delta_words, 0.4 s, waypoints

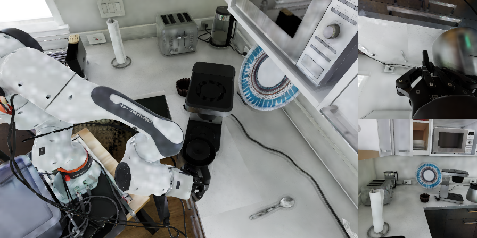R 92 720 266, 67 71 21, -34 4 94, 18. Camera 873, 0 79 62, 100 0 0

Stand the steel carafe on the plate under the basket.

R right 9 up 24 cw 1 tipright 2 close 18
